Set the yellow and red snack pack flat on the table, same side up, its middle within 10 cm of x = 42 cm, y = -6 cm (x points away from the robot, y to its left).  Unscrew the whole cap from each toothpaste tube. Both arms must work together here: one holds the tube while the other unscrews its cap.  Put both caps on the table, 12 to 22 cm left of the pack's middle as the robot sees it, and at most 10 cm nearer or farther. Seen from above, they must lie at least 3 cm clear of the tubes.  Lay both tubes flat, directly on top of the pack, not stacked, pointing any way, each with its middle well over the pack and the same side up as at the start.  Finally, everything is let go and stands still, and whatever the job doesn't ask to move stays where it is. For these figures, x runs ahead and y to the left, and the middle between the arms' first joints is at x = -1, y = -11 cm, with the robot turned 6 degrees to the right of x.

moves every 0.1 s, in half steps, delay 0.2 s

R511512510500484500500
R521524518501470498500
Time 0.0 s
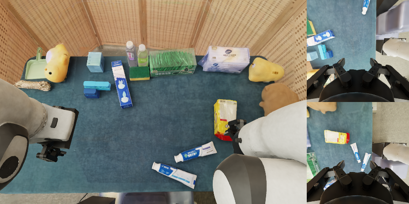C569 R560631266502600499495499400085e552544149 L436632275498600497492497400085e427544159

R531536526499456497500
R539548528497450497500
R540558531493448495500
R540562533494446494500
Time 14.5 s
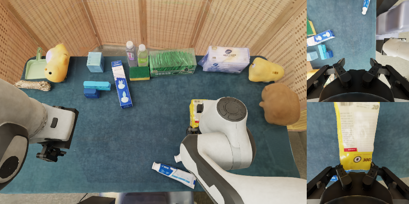C569 R553678284506600498600494493073e553538199 L436632275498600497492497400085e427544159

R432470500
R427468498505500498490
R425468497
R413468495504500499490
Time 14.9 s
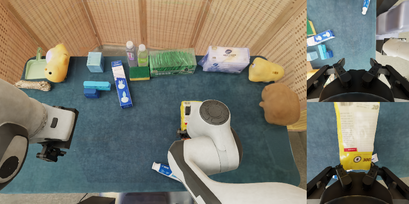C569 R542678282506600498600493495073e551537198 L436632275498600497492497400085e427544159

R430468499
R426468500504500499490
R423468501505500498490
R411468499505500498490
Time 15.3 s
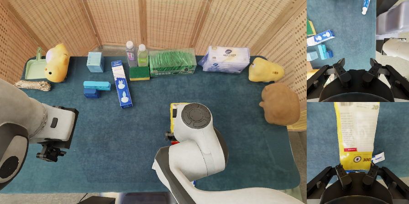C569 R531677280506600498600494497073e550537197 L436632275498600497492497400085e427544159

R428468505
R421468507504500499490
R418468510
R406470510504500499490
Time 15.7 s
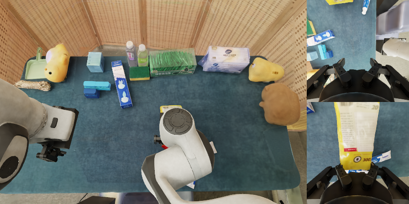C569 R520677277507600498600493500073e548537196 L436632275498600497492497400085e427544159

R424472512
R416480511
R411488512502500501490
R403492511
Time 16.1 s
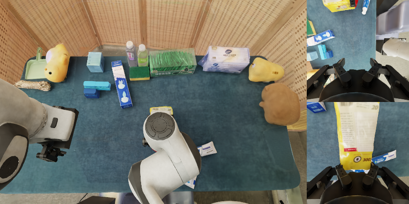C569 R510676275507600499600493502073e546537196 L436632275498600497492497400085e427544159

R397512511502500501490
R396530513500500500490
R418530518
R438546527
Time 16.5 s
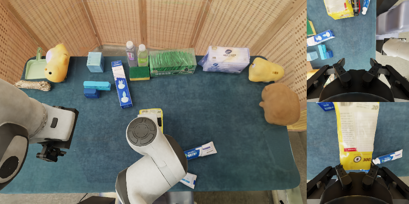C569 R497678271507600499600493503073e543539199 L436632275498600497492497400085e427544159

R455554533
R464554536507500498490
R471552534507500498490
R475542536
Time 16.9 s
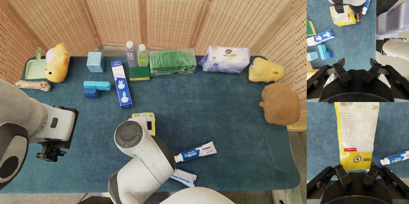C569 R493686270507600498600494504073e540541207 L436632275498600497492497400085e427544159

R479532537506500500490
R481524538506500500490
R481516538507500498490
R481514538507502498490
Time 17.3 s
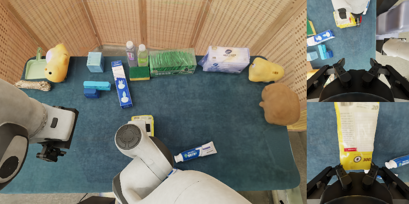C569 R492692270506600497600494504073e538543213 L436632275498600497492497400085e427544159

R479512537507502498490
R479514535507500498490
R482518534507500498490
R482516534506500500490
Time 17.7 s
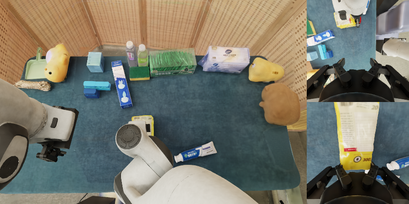C569 R492694271507600498600493503073e538544215 L436632275498600497492497400085e427544159

R483516532
R483514532
R483514530
R483512530
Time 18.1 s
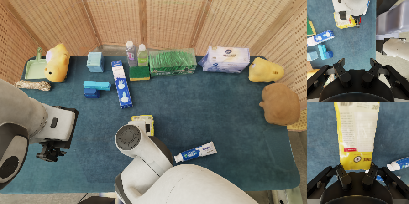C569 R492694271507600498600494503073e538544216 L436632275498600497492497400085e427544159

R483512530
R484512528
R486508521
R491502514
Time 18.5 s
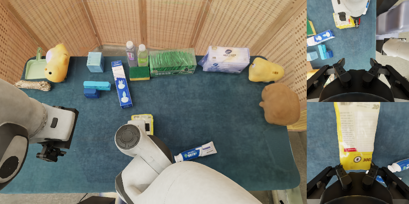C569 R491696274507600499600493503073e537545218 L436632275498600497492497400085e427544159

R496500505
hold
hold
hold
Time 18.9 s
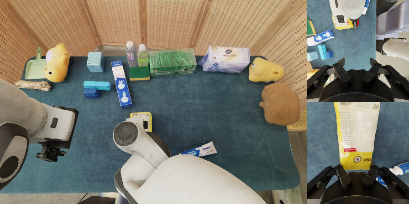C569 R490696275507600500600493503073e536546219 L436632275498600497492497400085e427544159

R501498498501500498514
R501498498501500498512
R501496498500500500512
R501496498500500500509
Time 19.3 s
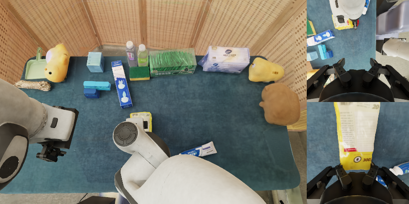C569 R490696275507600500600493503077e536546219 L436632275498600497492497400085e427544159

R503496499
R503496499
R503496499
R503496499
R503496499
R503496499
R503496499
R501470498
R499446497
R499418496500504500500
R501400492500506500500
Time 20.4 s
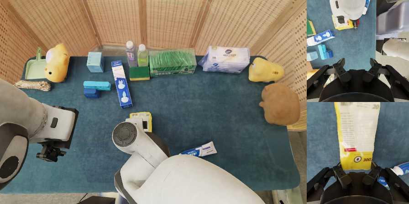C569 R489695275507600501600493503085e537546218 L436632275498600497492497400085e427544159

R510404484498516499500
R518416479498524499500
R528446469498536499500
R534470463498544499500
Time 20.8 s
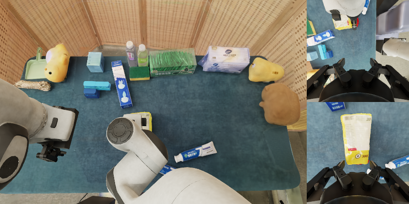C569 R488683276507600501600493496085e539542210 L436632275498600497492497400085e427544159

R539488454498552499500
R542496453498554499500
R542496453498554499494
R540492457498554499494
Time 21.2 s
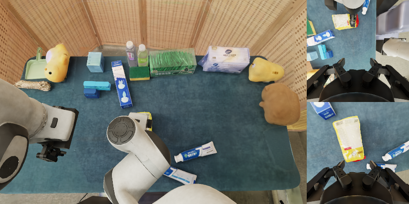C569 R492679274508600500596492473085e541540204 L436632275498600497492497400085e427544159

R540488457499556497493
R540486459499556497500
R540486457501556498500
R540486457500556500500
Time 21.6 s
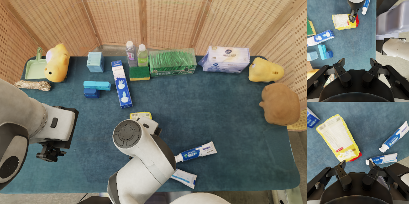C569 R496680270509600498585491449078e542539201 L436632275498600497492497400085e427544159

R542488457500556500500 L503502503501500498500
R542488457500556500500 L508504507500500494500
R542488457501556498496 L520510515501498485500
R542488457501556498500 L533516526502496477500
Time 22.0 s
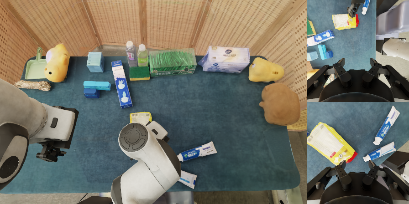C569 R500679267509600496568491427078e543538197 L436632275498600497492497400085e427544160

R540488457501556498494 L550524540501494466492
R540488457500556500500 L559532550500494458492
R540488457500556500500 L565538556499496455488
R540488457500556500500 L566540561499496453495
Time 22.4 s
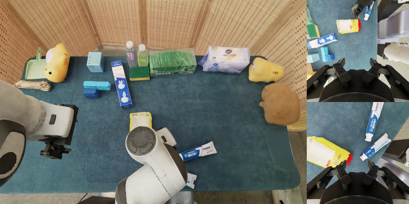C569 R504678263509599495545491411072e545537193 L441633278511599499496500400077e426543163

R542488457501556498500 L567538563499494453491
R540488457501556498500 L566534565499494453495
R540490457501556498495 L566532567499494455491
R538490456501556498495 L564532566500494456500
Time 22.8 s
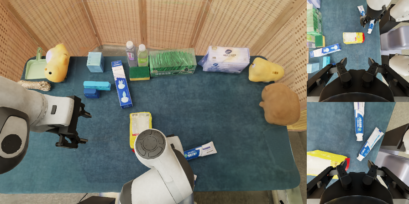C569 R509678259508599493516492402072e546537187 L452639286538592500500500400068e422539174

R531490464500540500495 L543524553500496470500
R531490466500536500500 L540524550501496473500
R528492467500534500500 L539520547501496473500
R528492469500536500500 L539518547503496473500
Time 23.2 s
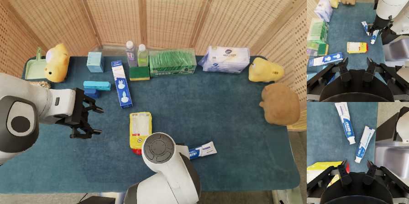C569 R512677257507599492497492400067e547537183 L458642292552585501503499400063e421537183

R522494472500526500500 L527516537502498482500
R520494473500522500500 L522516535503498486492
R517494474500520500500 L521514532503498486492
R517494474500520500500 L521512532503498486492
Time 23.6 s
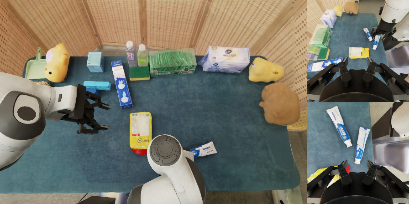C569 R514677255506599491484492402067e548537180 L463644295561579502505499400063e422537190

R517494474500520500500 L519512530503498486500
R517494474500518500500 L517512529502498488500
R517494476500518500500 L518512527502498488500
R517496476500518500500 L518512527502500488500
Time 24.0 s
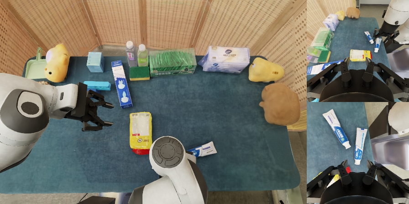C569 R515676254505599491476493403067e548537179 L465645298566575504506500400055e422537193

R516496478500514500500 L516510522501500490500
R514496479500510500500 L511510518501500492500
R513496481500506500500 L507506515
R511496481 L506504513
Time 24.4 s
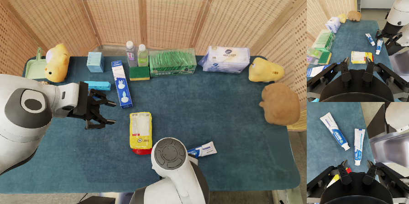C569 R516676254505599491471493405067e548537177 L467646300569572505507500400055e423537196

R511496481 L507502511
R510496482 L507500511
R510496484 L506502508
R508496490 L504504506
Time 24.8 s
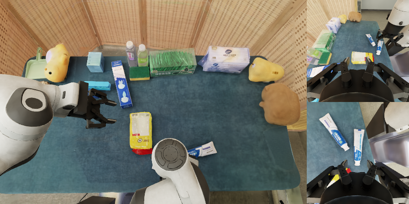C569 R517676252505599491469493405067e548537176 L467646301570571505507500400055e423537198

R504496495 L501504503
L500502500
hold
hold
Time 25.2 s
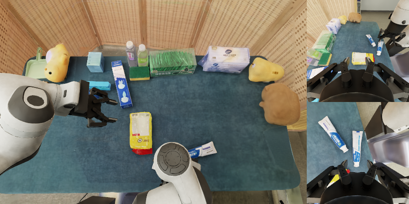C569 R518675251505599492468494406067e549537173 L468647302571571505507500400055e424537199

R497504501
R497504501
R497504501
R499504502
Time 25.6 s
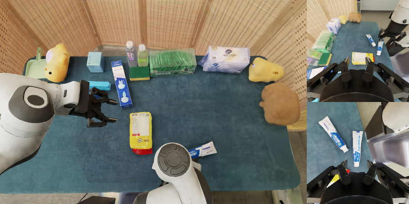C569 R518675251505600492468494405067e549537172 L468647302571571505507500400055e424537200

R499504502
R497504501
R497504501
R497504501
R497504501
R497504501
R497504501
R497502503
R497500503
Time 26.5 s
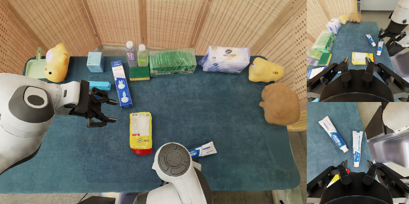C569 R518676251505599491469493405067e549537173 L468647302571571505507500400055e424537200

R496500505
R496498505
R496498505
R499498504
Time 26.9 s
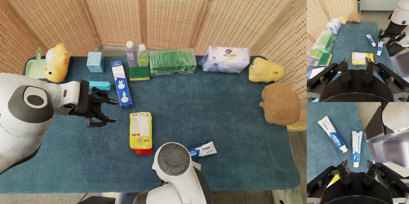C569 R518676251505599491469493405067e549537173 L468646302571570505507500400055e424537199

hold
hold
hold
hold
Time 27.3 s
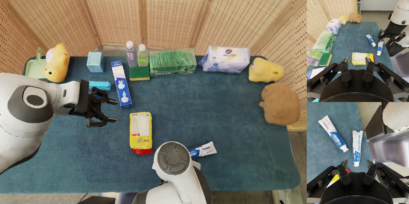C569 R518676251505599491468493405067e548537174 L468647301571570505507500400055e424537199

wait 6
R503528499
R506554496500502500500
R509578493500502500495
R513594486500502500495
R514594484499502497494
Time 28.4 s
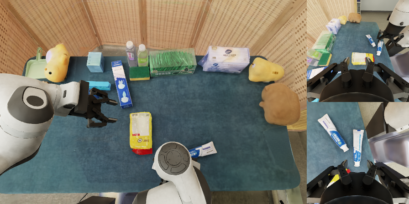C569 R517680252504600492468494405067e548537179 L468647301571570505507500400055e424537199

R512584485
R510570489501500496500
R505546493
R505534493
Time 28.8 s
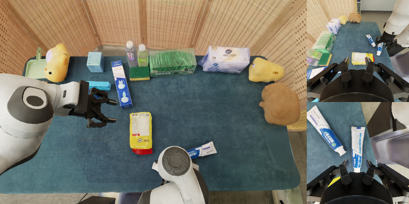C569 R519693250503600491467493406060e545538194 L468647301571570505507500400055e424537199

R505526493
R504522495
R502520494
R502522494
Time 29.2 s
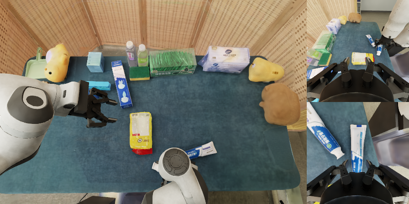C569 R520697250503600492467493406060e544539202 L468647301571570505507500400055e424537199

R502522494
R502522494
R503518497
R503512497
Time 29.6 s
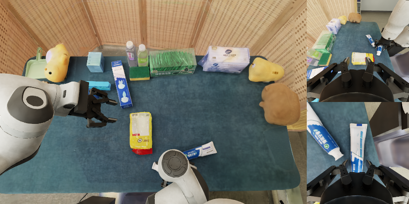C569 R520701249504600492467494406060e545540207 L468647301571570505507500400055e424537199

R500506500
hold
hold
hold
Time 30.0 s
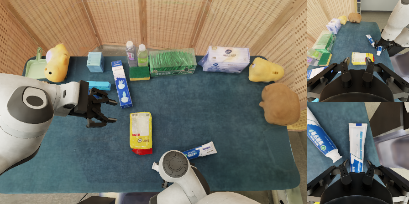C569 R520702249503600491467493406060e545541209 L468647301571570505507500400055e424537199

hold
hold
hold
hold
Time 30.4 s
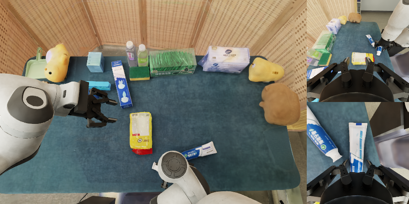C569 R520702249504600492467494406060e545541209 L468647301571570505507500400055e424537199

hold
hold
hold
R501500498500502500460
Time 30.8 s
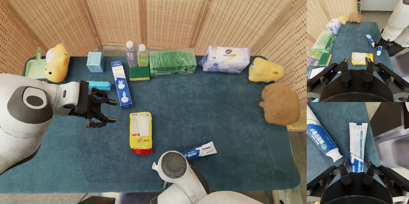C569 R520702249504600493467494406060e545541209 L468647301571570505507500400055e424537199

R501500498500502500460
R501500498500502500460
R501500498500500500460
R501500496500500500461
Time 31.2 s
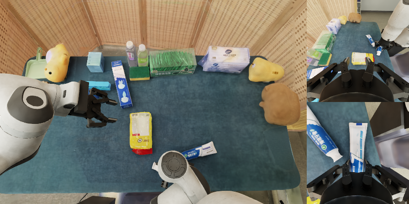C569 R520702250504600493466495406039e545541209 L468647301571570505507500400055e424537199

R501500496500500500461
R501500496500500500462
R501500496
R501500496
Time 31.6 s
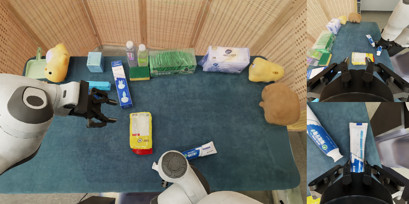C569 R520702250504600493466495406038e545540208 L468647301571570505507500400055e424537199

R501500496
R501500496
R499470497
R498440499
R499420502
R501396511503496499490
R501380515506494502490
R499390510506494502490
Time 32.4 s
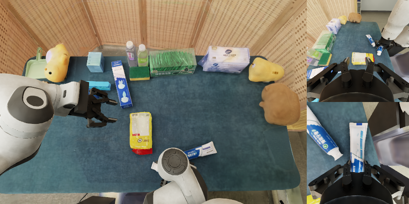C569 R520695251503599490465492407038e545539198 L468647301571570505507500400055e424537199

R489396519507492511490
R483406532507488517490
R482428528504490518490
R475440542502486526490 L502500501
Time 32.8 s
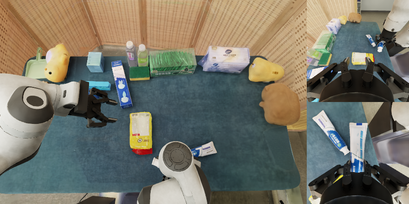C569 R520682256501600494469495405038e546537185 L468647301571570505507500400055e424537199

R467450552500484532490 L504500501
R463458553499482534490 L506500502
R459462564500480536490 L512498502
R452466570500478538490 L518498502
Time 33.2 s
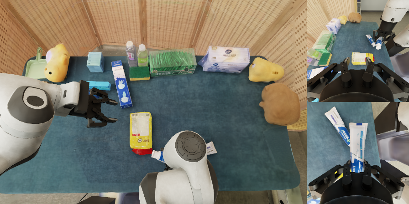C569 R519676264492600496474494403038e548536183 L468647301571570505507500400055e424537199

R449474569500480538490 L522498503
R447476575499478540490 L530496504
R443476580501478540490 L539494505
R444476578500478538490 L542494506
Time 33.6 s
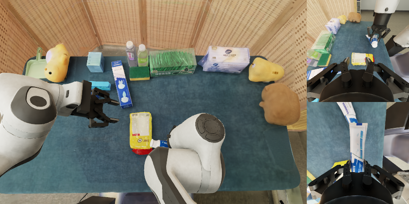C569 R517671276475597497485493401038e550537189 L470647301570571504506500400055e424537199

R442472582501478540490 L554492508
R440470581501478540490 L563490509
R441468579503478541490 L564490510
R448474558502482532490 L551492511
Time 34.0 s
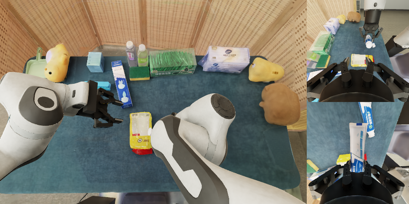C569 R514668287463593495494492400038e550538198 L475646301569572504506500400055e425536199

R451474551503484528490 L547492512
R451474542504486527490 L542492514
R453472539504488527490 L542492514
R454470535504490527490 L542492514
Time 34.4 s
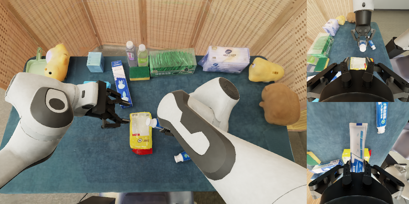C569 R512667295455589492502492400038e550539206 L481646300569572504506500400055e426536199

R458470530504490525490 L539492516
R459472526502490524490 L535492516
R460472524503492522490 L534492518
R458472524503492522490 L532492517
